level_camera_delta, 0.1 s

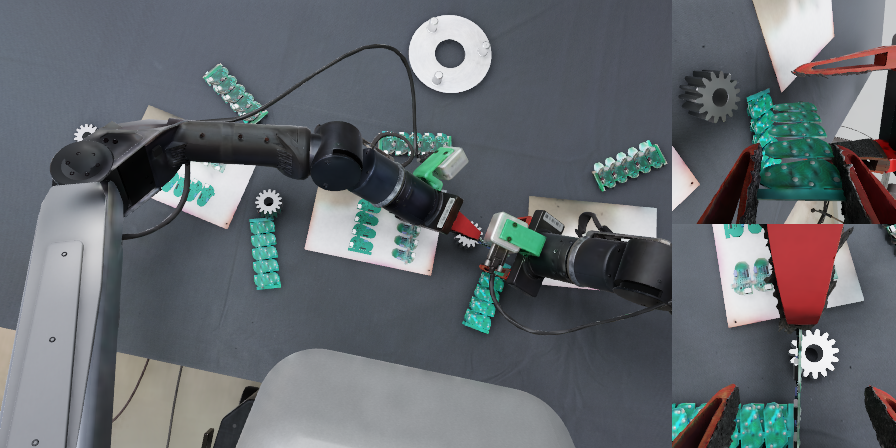R 232 828 92, -51 83 23, 41 0 91, 61. L 177 807 113, 77 56 -31, 48 -83 -30, 37. Camera 919, 0 99 15, 100 0 0

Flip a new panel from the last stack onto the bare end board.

R498502499499500500501 L501499500458469518488
